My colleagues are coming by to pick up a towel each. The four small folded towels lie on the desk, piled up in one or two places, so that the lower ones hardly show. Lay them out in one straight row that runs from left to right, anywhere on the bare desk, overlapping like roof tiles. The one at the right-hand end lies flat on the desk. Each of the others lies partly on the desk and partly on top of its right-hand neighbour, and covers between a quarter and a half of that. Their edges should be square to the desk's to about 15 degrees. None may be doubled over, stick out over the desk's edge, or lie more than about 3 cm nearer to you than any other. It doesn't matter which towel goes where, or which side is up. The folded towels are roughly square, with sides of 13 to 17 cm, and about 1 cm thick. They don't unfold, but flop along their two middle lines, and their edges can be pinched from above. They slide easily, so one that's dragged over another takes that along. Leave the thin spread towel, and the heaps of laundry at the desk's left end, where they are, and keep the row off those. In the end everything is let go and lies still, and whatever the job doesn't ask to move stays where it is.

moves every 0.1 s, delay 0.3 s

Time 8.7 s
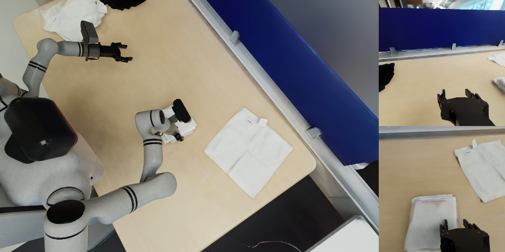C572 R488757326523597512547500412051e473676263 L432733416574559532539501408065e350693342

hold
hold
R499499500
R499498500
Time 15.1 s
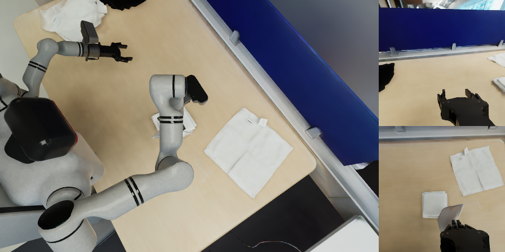C572 R488712320500600500550500413009e487648271 L432733416574559532539501408065e350693342

hold
hold
hold
hold
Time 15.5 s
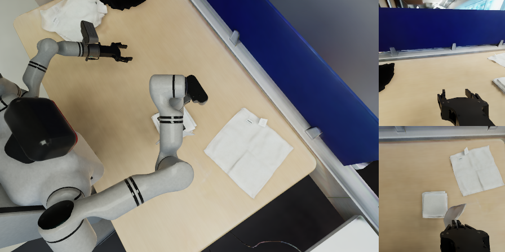C572 R488712320500600500550500413009e487648271 L432733416574559532539501408065e350693342

hold
hold
hold
hold
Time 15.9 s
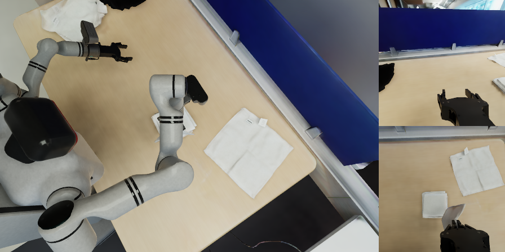C572 R488712320500600500550500413009e488648269 L432733416574559532539501408065e350693342

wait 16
R505502487
R511503474
R515504466
R514504467
R513505467
R514505467e511496465
R514505467e510493464
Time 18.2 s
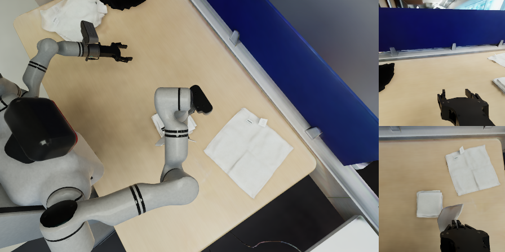C572 R493713309500600501551500414009e491650260 L432733416574559532539501408065e350693342

R515503467
R514504467
R514504468
R514504468
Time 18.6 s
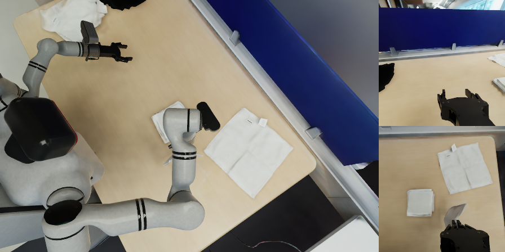C572 R498715296500600500551500414009e494650247 L432733416574559532539501408065e350693342

R514504468
R513505468e498493467
R513505468e497492467
R513505468
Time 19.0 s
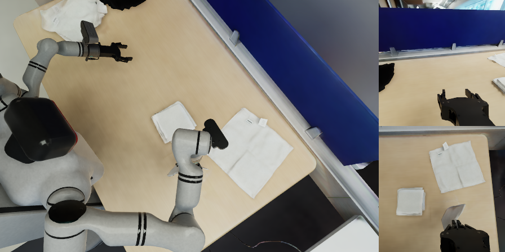C572 R503716282500600500551500414009e494650234 L432733416574559532539501408065e350693342

R512507469
R509511470501500498492
R507514470501501497492
R505519471502501496492
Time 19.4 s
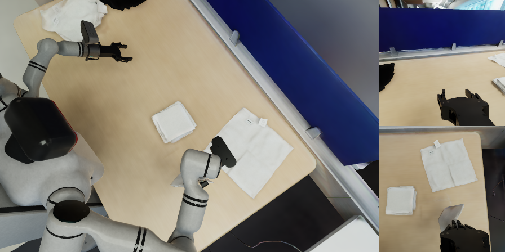C572 R508719270500600500551500414009e492649221 L432733416574559532539501408065e350693342

R503521473502501496492
R501523472502501496492
R502523473503501496492
R501523472503501496492
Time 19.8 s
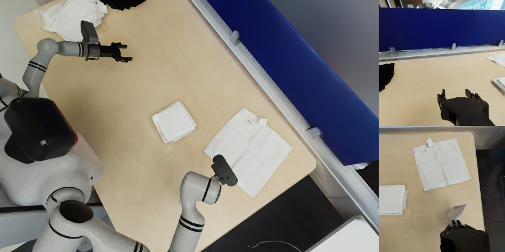C572 R510726258505600503551500414009e485652209 L432733416574559532539501408065e350693342

R501523473502501496492
R500523474502501496492
R500523474503501496492
R500524474503501497492
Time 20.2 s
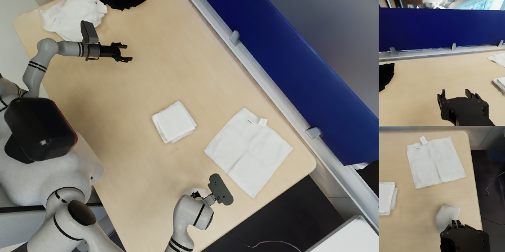C572 R511735247511599506551500414009e475655197 L432733416574559532539501408065e350693342

R501524474503501496492
R501523474503501496492
R500523473503502496493
R500514484502502498493e481509496
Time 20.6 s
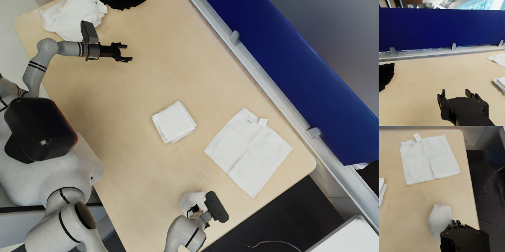C572 R511744237518598510552500414008e463657190 L432733416574559532539501408065e350693342

R500514489e487510500
R502517490501500499493
R501518487501501498493
R500510494
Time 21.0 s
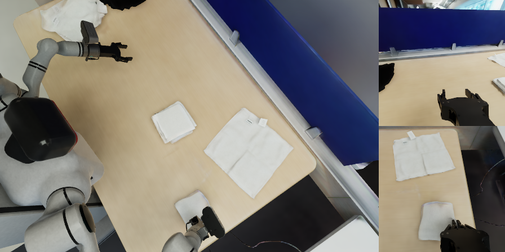C572 R512751229521597512551500414008e454660186 L432733416574559532539501408065e350693342

R500509497
R502510498
R502511497
R502508499
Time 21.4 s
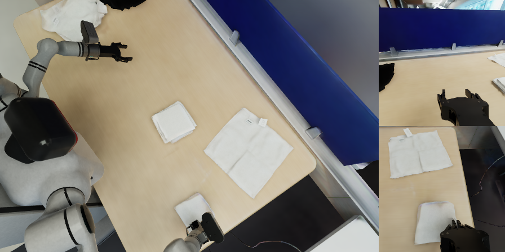C572 R512755226523597513551500414008e451662187 L432733416574559532539501408065e350693342

R501507500
R501507500
R502507500
R502507500
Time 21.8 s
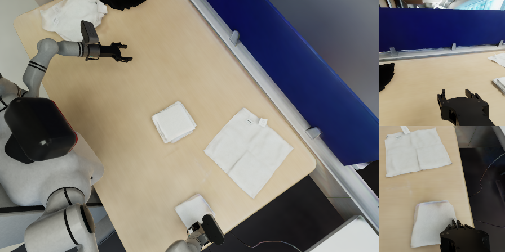C572 R513759224523597513551499414008e451663187 L432733416574559532539501408065e350693342

R501505501
R500503501
R500501502
hold
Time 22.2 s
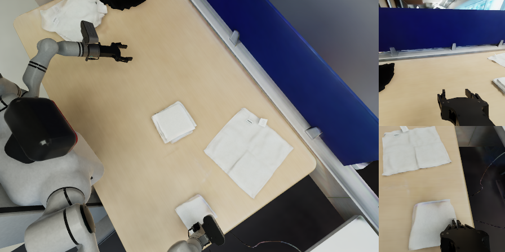C572 R513761223523597513550499414008e451664188 L432733416574559532539501408065e350693342

R500501502
hold
hold
hold
hold
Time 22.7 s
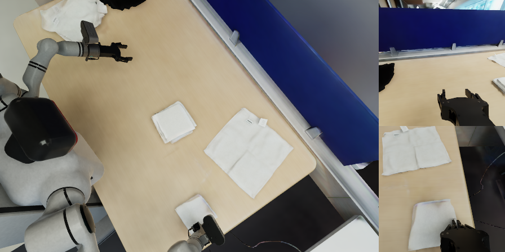C572 R513761223523597513551500414008e451664188 L432733416574559532539501408065e350693342

R500499500500500500540
R500499500500500500540
R500490500500500500535
R499481500500500500515
R494470512500503501500
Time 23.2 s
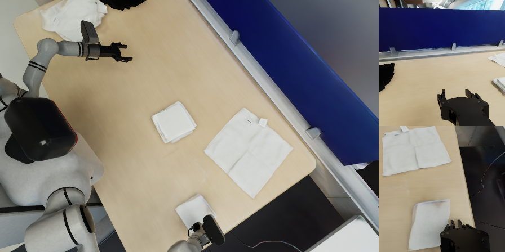C572 R513761224523596513550500414035e452664188 L432733416574559532539501408065e350693342

R487464525500506502500
R486475530500508501500
R487489527499510501500
R485498530500510503500
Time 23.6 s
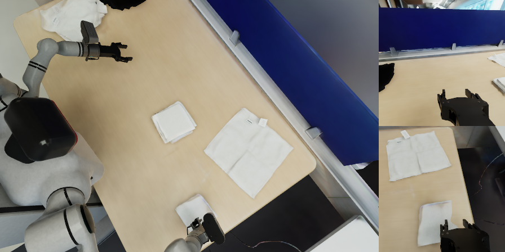C572 R511751230522597513545502411050e453662187 L432733416574559532539501408065e350693342

R486499533500510502500
R486500533500511502500
R486500534501511502500
R486499533501511502500e508526530
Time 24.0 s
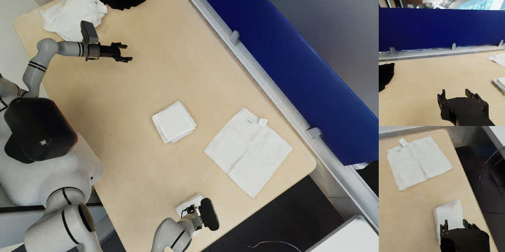C572 R505748241521597509529502404050e456667192 L432733416574559532539501408065e350693342

R485499533501511502500e507526533
R484500535501511503500
R484500535501511503500
R485500534501511502500
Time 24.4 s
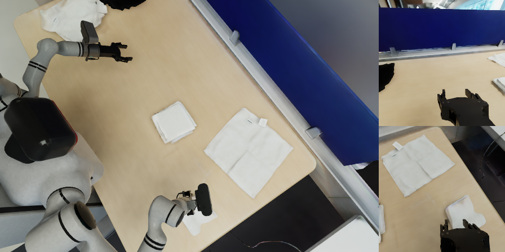C572 R500748254520598506510504401050e461676203 L432733416574559532539501408065e350693342

R485500533501511502500
R485500533501511503500
R485500533500511503500
R484500533500511502500
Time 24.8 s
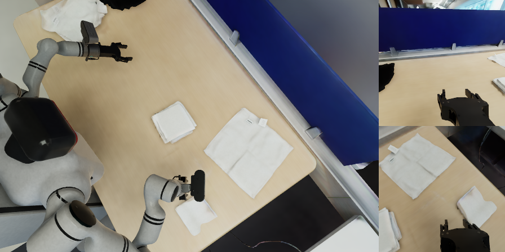C572 R494748268517598504492505400050e463683218 L432733416574559532539501408065e350693342

R484499533501511502500
R484499533501511503500
R484500533501511503500
R484500533501511502500e507496531
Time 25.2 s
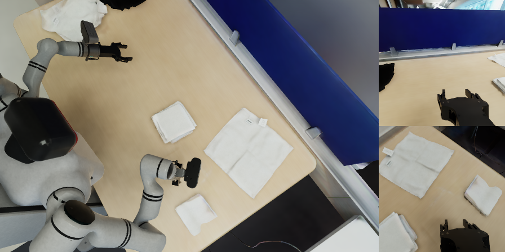C572 R488748281515599502474506403050e465687233 L432733416574559532539501408065e350693342

R484499533501512502500e509493529
R487498533501511502500
R485499533501511503500
R484499533500511503500
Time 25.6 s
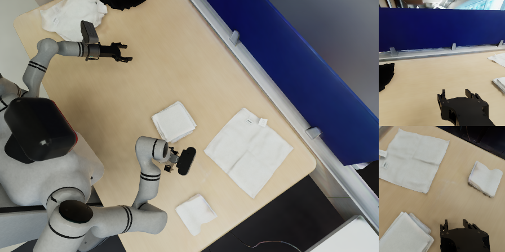C572 R482748293511599501457506410050e465687246 L432733416574559532539501408065e350693342

R484499533500511502500e503489529
R484499534501511502500e505487527
R486499532501510502500
R485499532501511502500
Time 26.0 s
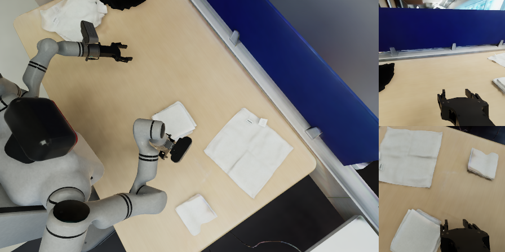C572 R476748307508600499440504420050e464684259 L432733416574559532539501408065e350693342

R484499533501511502500
R490499521501506502500e505487515
R491500518501505501500e508487512
R496501517500508501500
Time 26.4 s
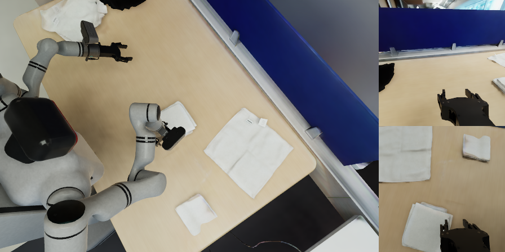C572 R471748319505600499427503431050e464680269 L432733416574559532539501408065e350693342

R493501519501507501500
R492503515501506501500
R494505512500505501500e504489509
R496505509500505501500e508488507
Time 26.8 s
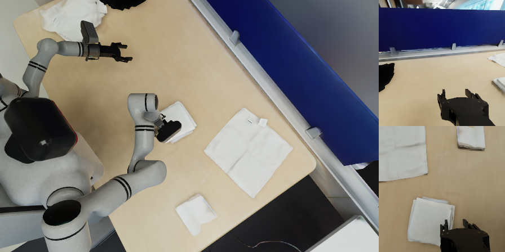C572 R468749327503600500421502439050e465675275 L432733416574559532539501408065e350693342

R500502508501504501500
R500502506
R498503506500503500500
R496503506500503501500
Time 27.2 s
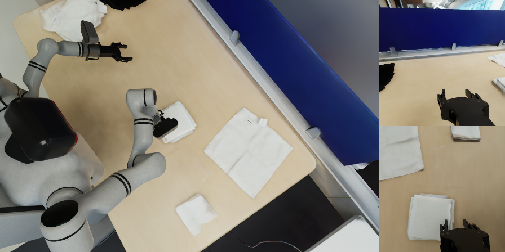C572 R465751330501600500417501444050e465672279 L432733416574559532539501408065e350693342

R496503506500503501500e506490505
R498502504e509490503
R503499503
R503499501
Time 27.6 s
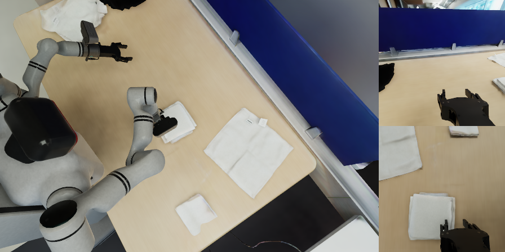C572 R464752332500600500415500448050e465671280 L432733416574559532539501408065e350693342

hold
hold
R501502500
R501505501
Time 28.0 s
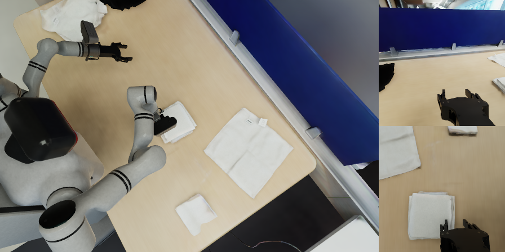C572 R464752333500600500414500448050e466669281 L432733416574559532539501408065e350693342

R500507501
R499507502
R499507502e504495501
R499506501e505494501
R501505502
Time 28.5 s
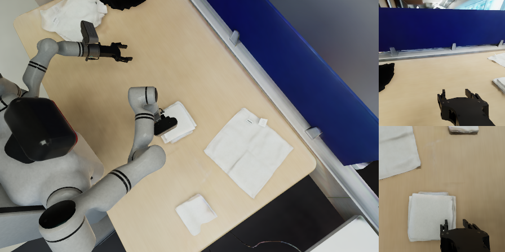C572 R465754334500600500414500449050e466668281 L432733416574559532539501408065e350693342

R501506501
R499505501
R499504501
R499504500e504495501
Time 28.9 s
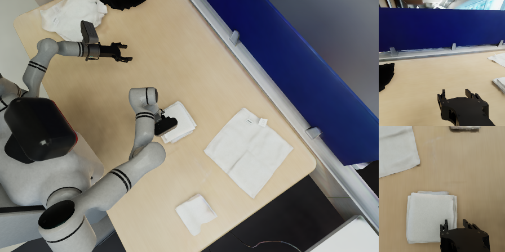C572 R465757334500600500414500449050e466667282 L432733416574559532539501408065e350693342

R498504500e505495501
R501503501
R501504501
R500500500
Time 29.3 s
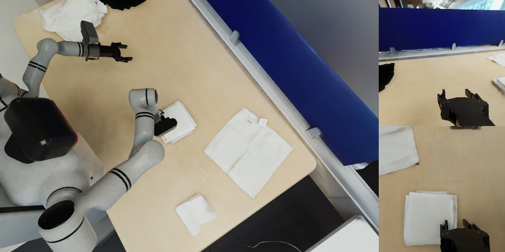C572 R464759334500600500414500448050e466666283 L432733416574559532539501408065e350693342

R500500500
hold
hold
R500499500
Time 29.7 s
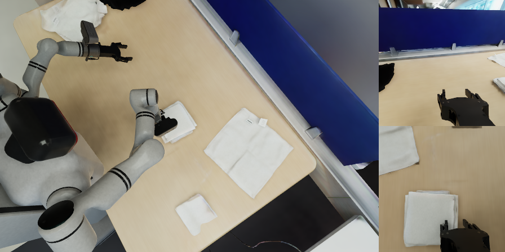C572 R465759334500600500414500448050e466666283 L432733416574559532539501408065e350693342

R500498500
hold
hold
hold
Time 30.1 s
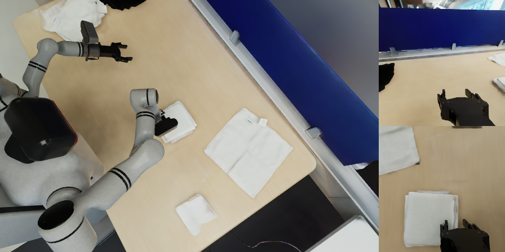C572 R465759334500600500414500448050e466666283 L432733416574559532539501408065e350693342

hold
R500501500500500500460
R500502500500500500460
R499503500500500500462
R499503500500500500481
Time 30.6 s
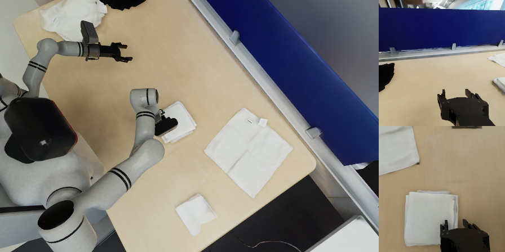C572 R465759334500600500414500448038e466666283 L432733416574559532539501408065e350693342

R499502500500500500492
R499502500500500500492
R499502500500500500492e504495501
Re504495501
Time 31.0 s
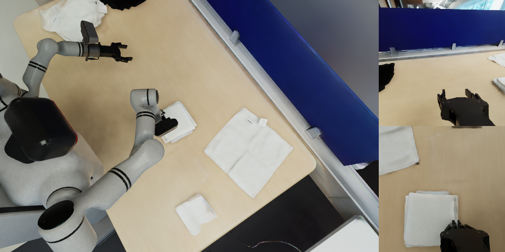C572 R465760334500600500414500449009e466666283 L432733416574559532539501408065e350693342

R502499502
hold
hold
hold
